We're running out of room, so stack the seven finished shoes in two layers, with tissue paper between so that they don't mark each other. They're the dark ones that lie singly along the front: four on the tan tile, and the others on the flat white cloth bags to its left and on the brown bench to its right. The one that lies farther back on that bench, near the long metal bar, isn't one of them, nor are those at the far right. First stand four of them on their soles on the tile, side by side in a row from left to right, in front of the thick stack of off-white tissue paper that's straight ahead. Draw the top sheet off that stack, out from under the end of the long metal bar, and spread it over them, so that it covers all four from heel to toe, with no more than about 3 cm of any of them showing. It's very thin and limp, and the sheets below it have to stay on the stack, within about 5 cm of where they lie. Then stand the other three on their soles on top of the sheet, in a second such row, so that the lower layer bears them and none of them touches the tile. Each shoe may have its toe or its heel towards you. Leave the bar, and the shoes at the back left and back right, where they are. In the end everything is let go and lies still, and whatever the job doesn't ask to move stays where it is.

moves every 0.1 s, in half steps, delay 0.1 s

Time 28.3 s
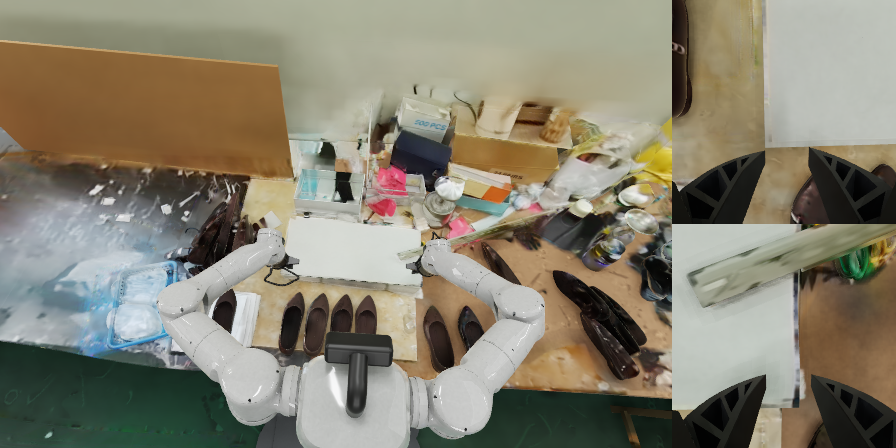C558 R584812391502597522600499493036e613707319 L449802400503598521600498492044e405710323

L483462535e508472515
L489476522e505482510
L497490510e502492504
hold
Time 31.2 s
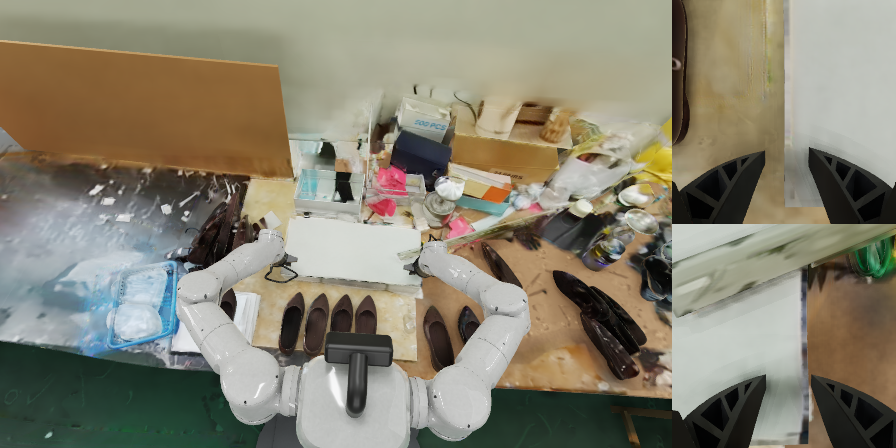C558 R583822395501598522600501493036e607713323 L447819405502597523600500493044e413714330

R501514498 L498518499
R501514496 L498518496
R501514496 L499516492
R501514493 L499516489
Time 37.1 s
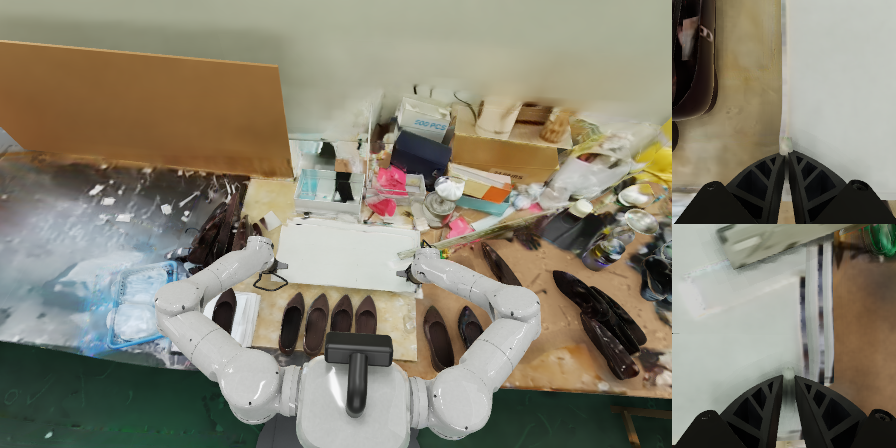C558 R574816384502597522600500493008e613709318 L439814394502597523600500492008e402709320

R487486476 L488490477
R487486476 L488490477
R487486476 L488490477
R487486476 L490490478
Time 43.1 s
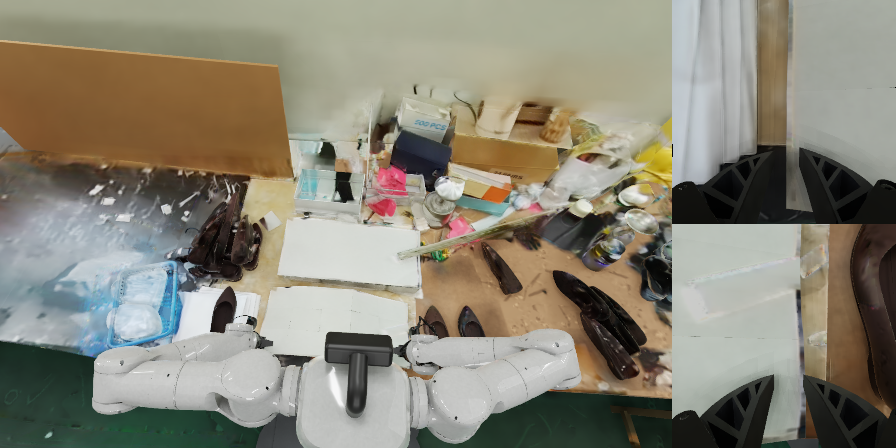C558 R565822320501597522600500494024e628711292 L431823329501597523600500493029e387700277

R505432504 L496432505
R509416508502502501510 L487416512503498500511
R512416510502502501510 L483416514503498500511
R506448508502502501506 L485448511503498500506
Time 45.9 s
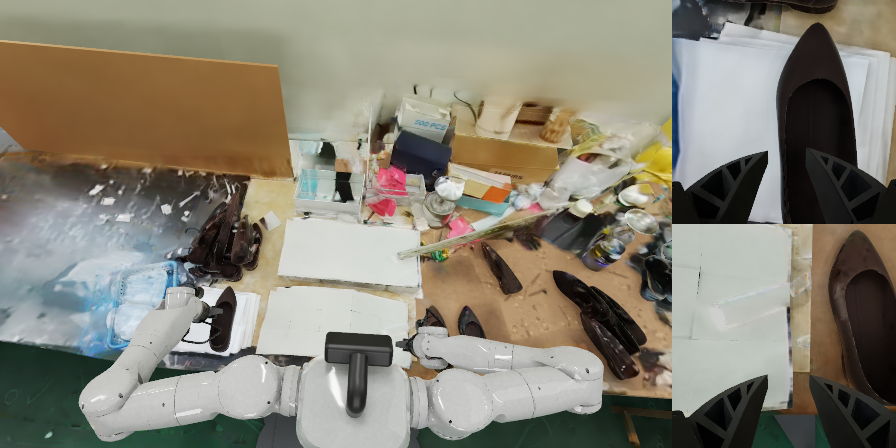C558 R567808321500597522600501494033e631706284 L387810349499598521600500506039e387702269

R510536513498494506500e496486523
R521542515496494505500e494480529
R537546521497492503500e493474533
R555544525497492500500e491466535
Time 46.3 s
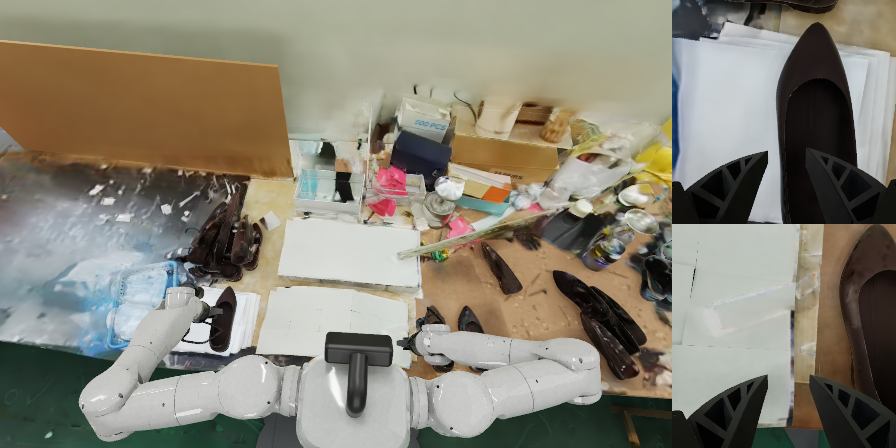C558 R570816325493598521600507500033e630701289 L387810349499598520600500506039e387702269

R574540527497494497500e490460533
R592532528498494496500e489454528
R607522528501496493500e489450522
R617512529501498490500e489450517
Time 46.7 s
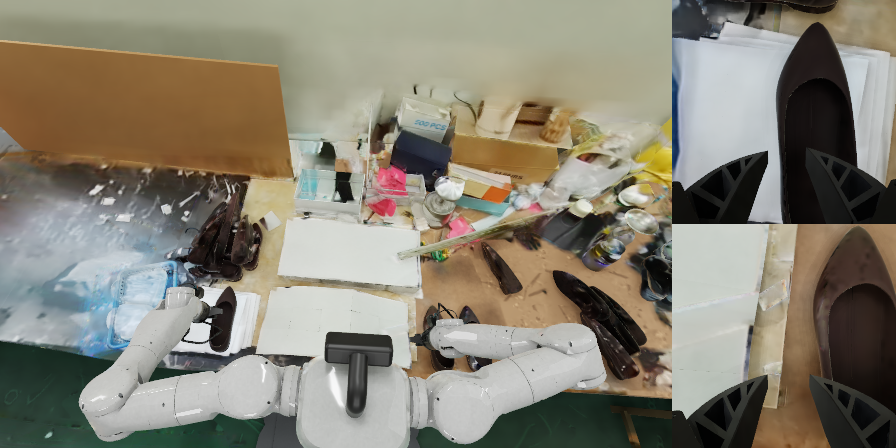C558 R585822330494598520600506503033e628694294 L387810349499598520600500506039e387702269

R614500526501498490500e490454512
R604492523502500491500e489458507
R584488516501500493500e492466503
R555492510e496480502
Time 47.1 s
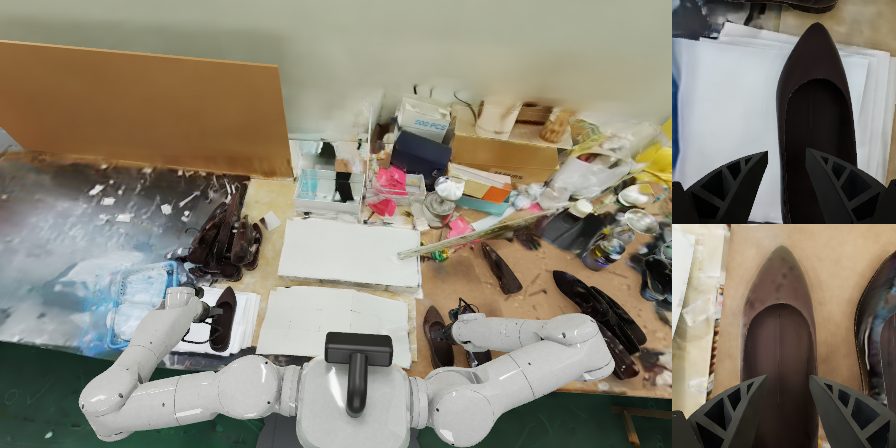C558 R605821335498598521600501504033e627686295 L387810349499598520600500506039e387702269

R526496504e497492500
R510498501
hold
hold
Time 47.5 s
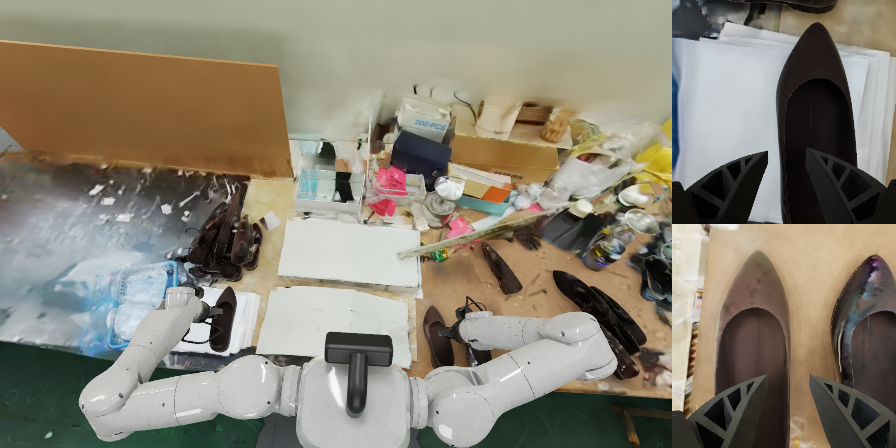C558 R607820335499598521600500504033e626685295 L387810349499598520600500506039e387702269

hold
hold
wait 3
R502512501 L497512500
R503522503 L497524500
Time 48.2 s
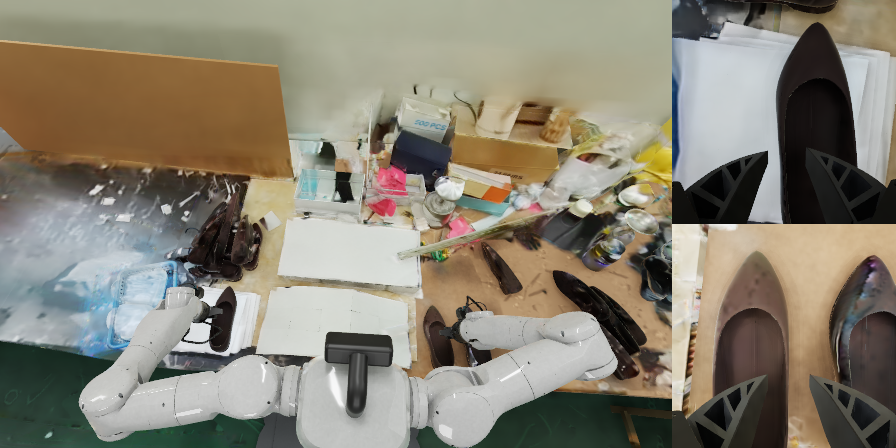C558 R607821335499598520600500504033e626686296 L387810349499598521600500506039e387702270

R505528504 L498532499
R505526504 L498530499500498500500
R503526503 L498530499
R500526503 L497530497
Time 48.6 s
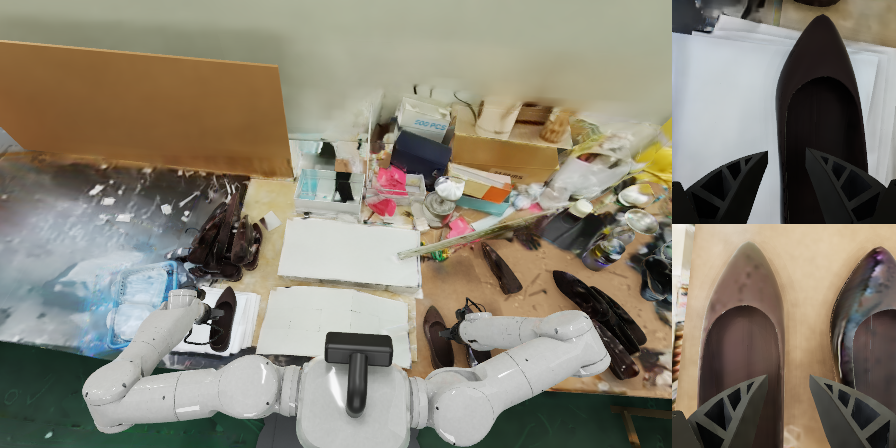C558 R608826335499598520600500504033e626690298 L387816350499598521600500507039e387702273

R500528503 L498530496
R499518504 L500520497
R499518502 L500520497
R497522503 L500526500
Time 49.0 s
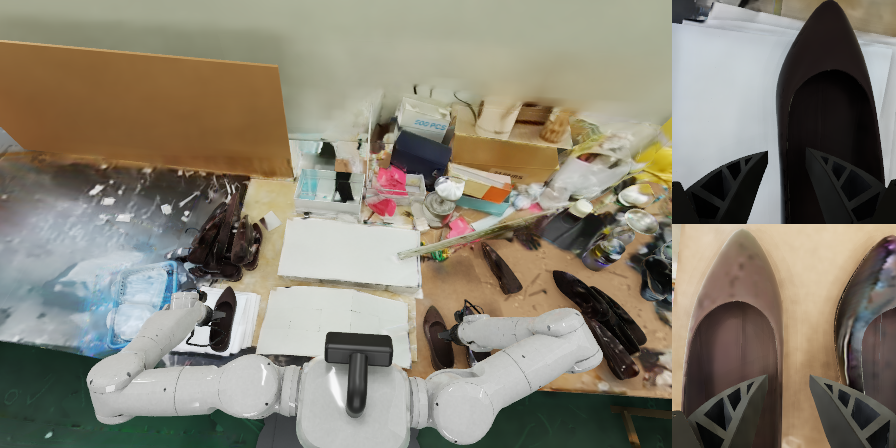C558 R609831335499598520600500504033e625693301 L387821350499598521600500507039e387702277

R499526502 L500530497
R499516504501500498467 L500518497500500500461
R499506502501500498467 L498508496500500500461
R499500502501500498480 L500502497500500500474
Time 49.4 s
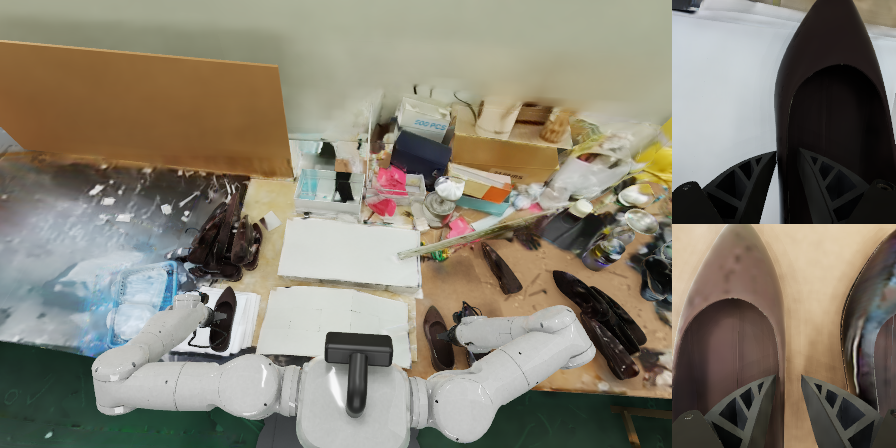C558 R609834336500598521600499504008e625696303 L387824350499598521600500507009e387702281

R500500500500500500493 L501502498500500500492
R497500500500500500493 L501502498500500500492
R497500500500500500493 L501502498500500500492
R496458499 L501470498
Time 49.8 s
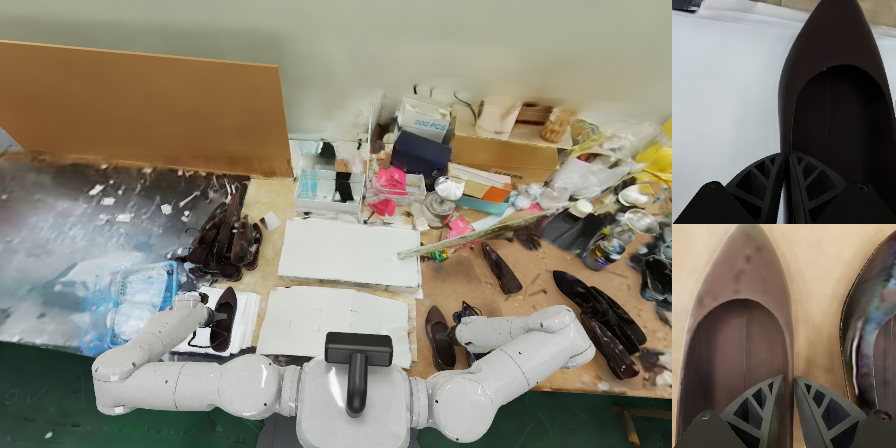C558 R609833335500598520600499504008e625692300 L387824349499598520600500507009e387702277

R493416496 L503438497
R483396499504502498493 L507420504
R475396495 L517420501505498504492
R469396490503500497493 L522422495
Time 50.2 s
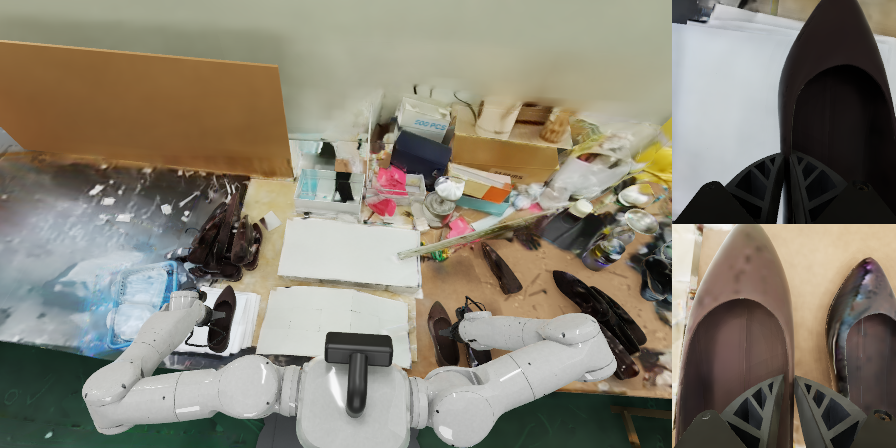C558 R605813335502598522600497503008e625680293 L390810347497598519600502506009e387702268

R474396491504498495493 L525422495503500503492
R485438493 L512452502e505490473
R497478497 L503480505e501490493
L496498499
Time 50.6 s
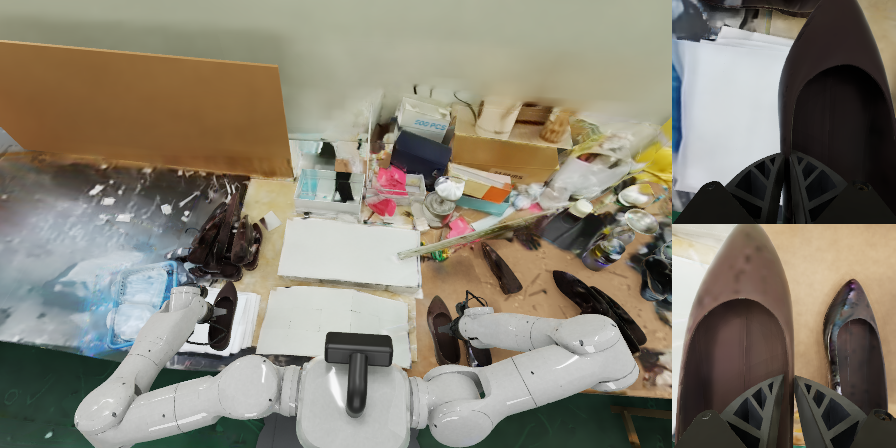C558 R603803333503597523600496504008e623670289 L392803346496598520600502507009e388702262

hold
L497496503
L497498503
hold
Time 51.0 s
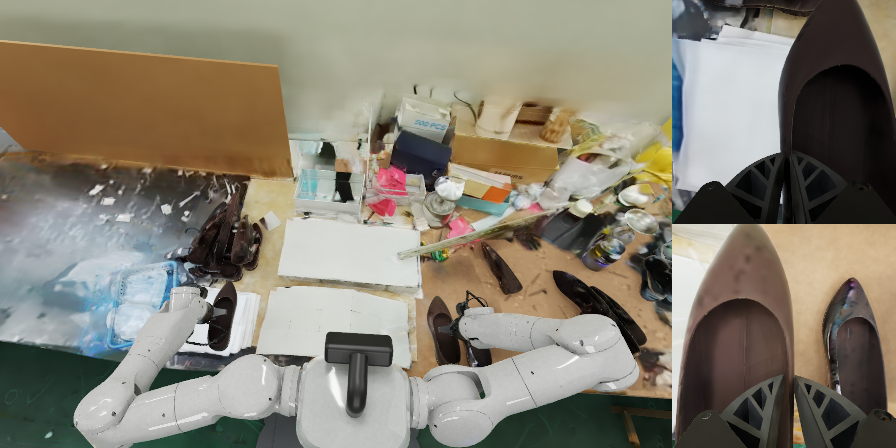C558 R603803333503597523600496504008e623670289 L392802346496598520600502506009e388702262

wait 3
R502500504500500497493e499500504
R507496519502500494493e494498513
R513490540506500490493e488494527
R518484562511500483493e481492541
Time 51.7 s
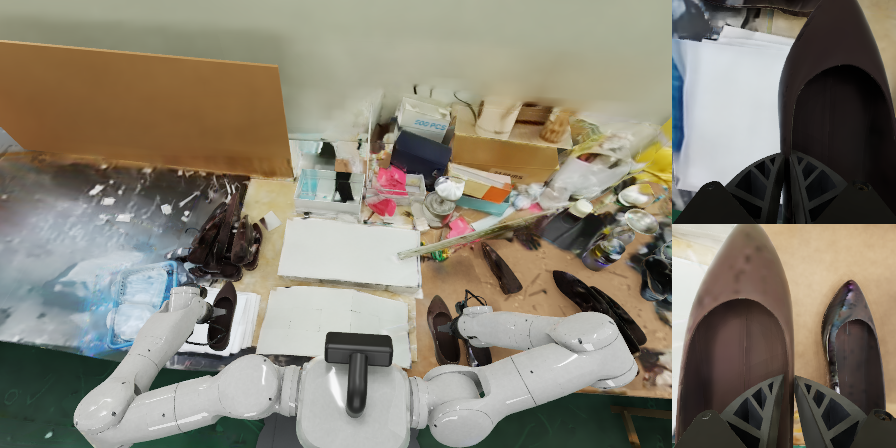C558 R604802338508596525600491503008e621669294 L392802346496598520600503507009e388702262

R512482578513498479493e473494553
R496480591515498479493e465498565
R474482601517496480493e458504574
R448488601516494485493e451512582
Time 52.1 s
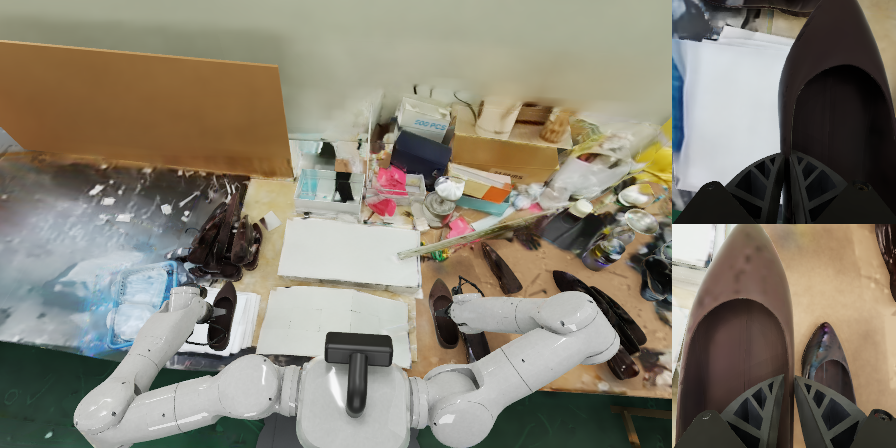C558 R603798353520592534597478502008e615670304 L392802346496598520600503507009e388702262

R417494597515496489493e445522587
R388502586514496493493e438534589
R355514568514496499493e433548588
R332524543509500505493e429560584
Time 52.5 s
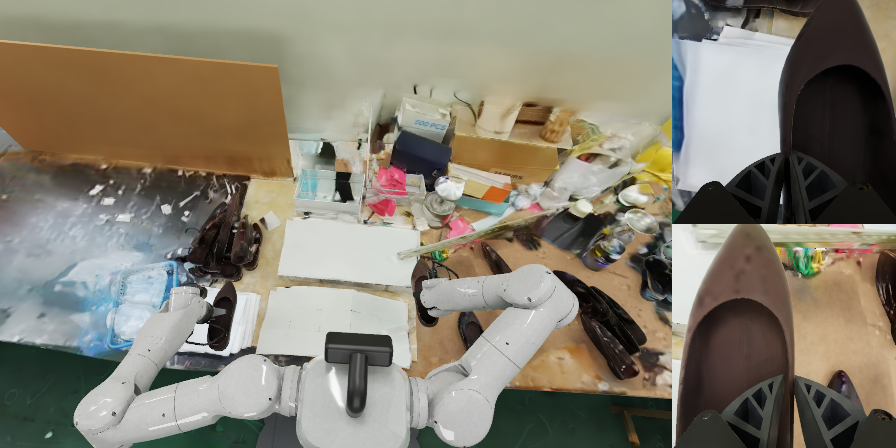C558 R583799370525587543596472501008e603676321 L392802346496598520600503507009e388702262

R312530514501502511493e425568576
R303530487497504516493e424574564
R305528460493508518493e426578553
R311522439489510519493e428580541
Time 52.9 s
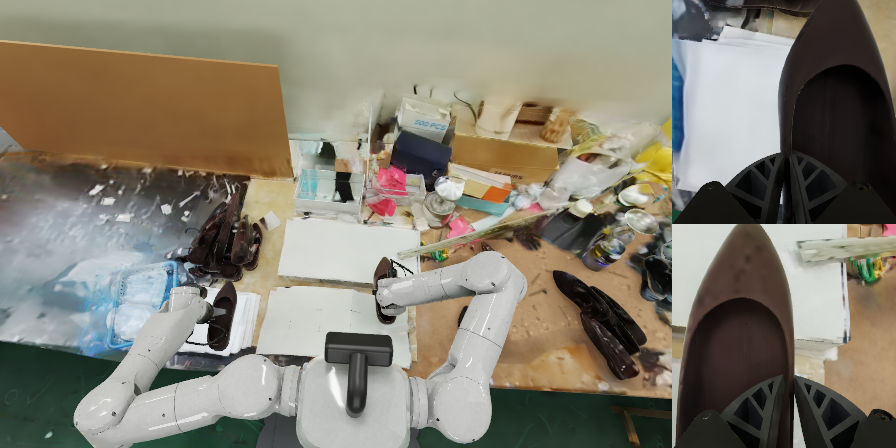C558 R542805366518590539598482496008e587691335 L392802346496598520600503507009e388702262

R324514423485510521493e433576529
R344506417482510518493e441570520
R367500418480510517493e447562513
R393494428483510514493e458552506
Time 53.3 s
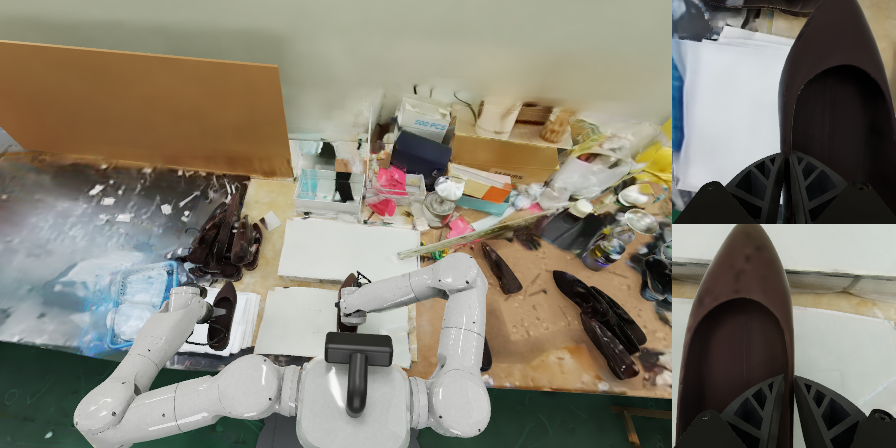C558 R515807351510596527599492491008e577703339 L392802346496598520600503507009e388702262

R423492445487508510493e469538502
R455494467490504505493e480522502
R482498490e493510499
hold
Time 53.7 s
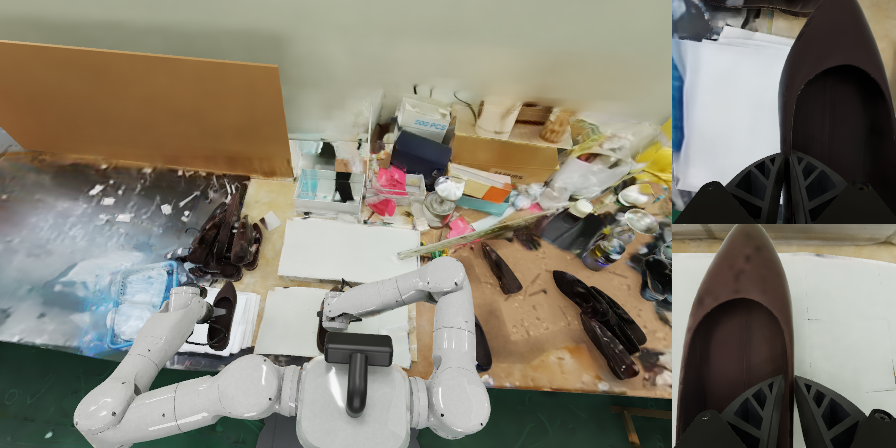C558 R505806343507598520599496488008e572708340 L392802346496598520600503507009e388702262

hold
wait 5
L512500510503502500492e498500506
L544500535506506500492e495498527
L591502559508512499492e491498560
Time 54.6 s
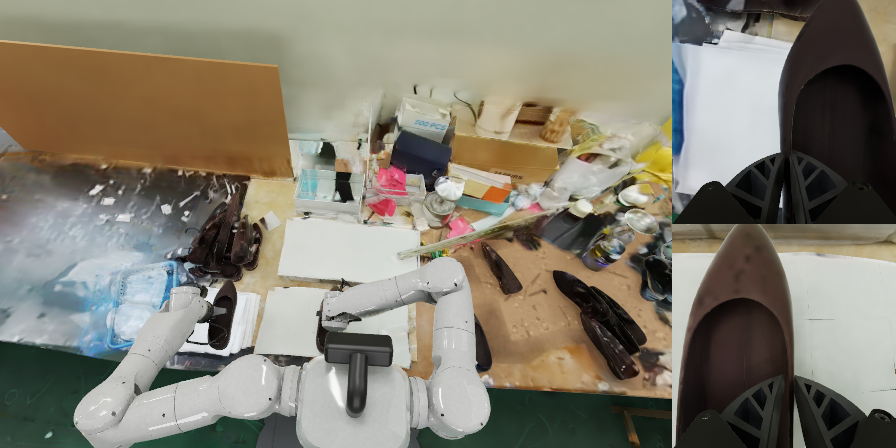C558 R505806343507598520599496488008e572709340 L397802351496597524600503505009e388701269

L638506573510518498492e492496590
L672510563508520497492e498498611
L693516536504518495492e507500624
L696522499498516496492e519504626
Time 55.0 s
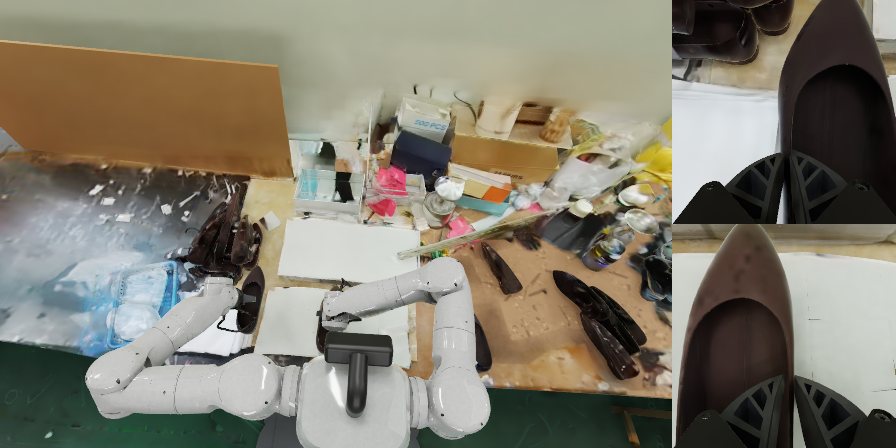C558 R505806343507598520599496488008e572709340 L425803363500595531600501498009e388701284

L680524461490514499492e528506624
L651516442487512502492e536506615
L621514432486508504492e539508596
L584514427485506505492e536508572
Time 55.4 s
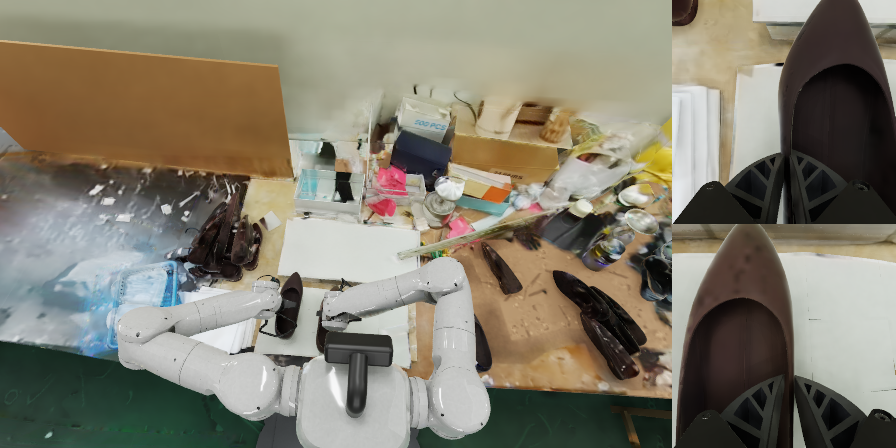C558 R505806343507598520599496488008e572709340 L457807352500597523600501493009e393702306

L548508446489506504492e523506544
L519504474495504503492e510502519
L504502493
hold
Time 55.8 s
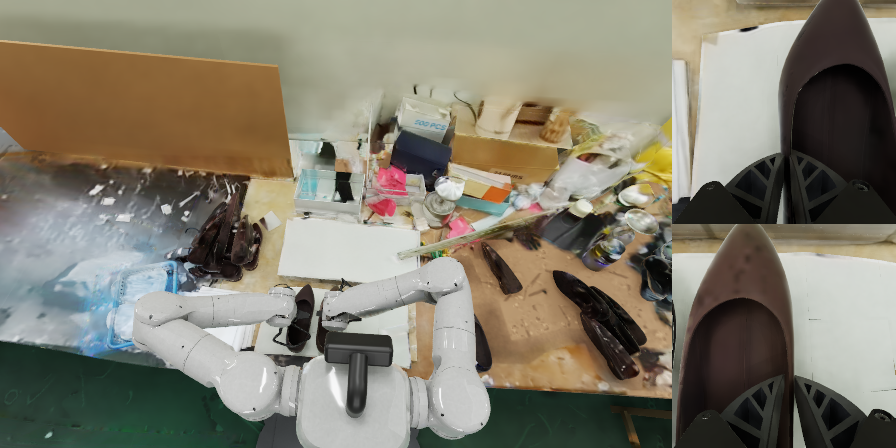C558 R505806343507598520599496488008e572709340 L461808347499598520600503491009e397703313

hold
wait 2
R499510502493500502493 L503508500492502501492
R498522506485500503493 L503516503484502500492
R498522506487502502493 L503514508487500500492
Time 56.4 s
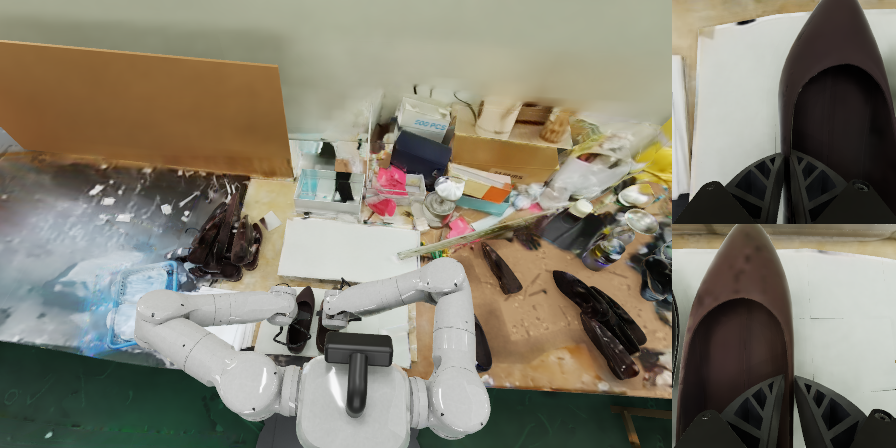C558 R505808344506599515599496489008e573711339 L461809347499599514599502490009e398703315

R496522507487502502493 L503514508489500501492
R495526503483500504493e511540491 L506516505483502501492
R498522506487502502493e511542491 L505514504486502501492
R499524502493504502493 L503518505
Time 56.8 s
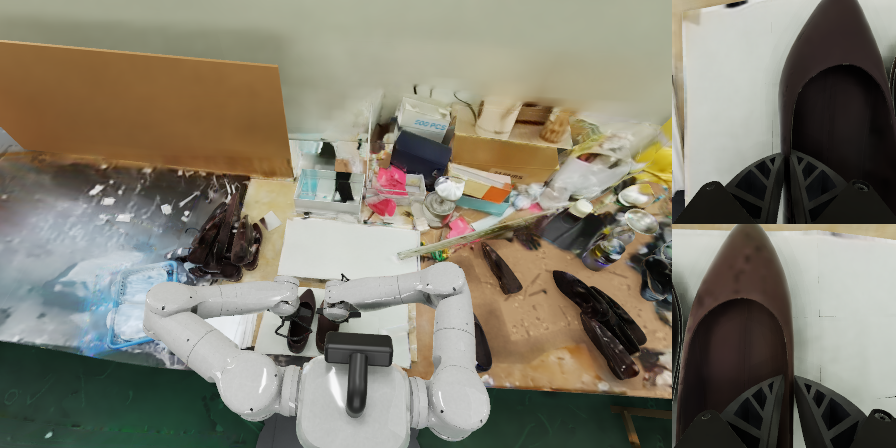C558 R504812345505600506599496488008e573715338 L462812348498600504599502490009e401704319

R496526502 L503526500
R497522500 L503524497
R498510496498498499514 L501514496499500502518
R497502497500498500513 L500504497500500500518
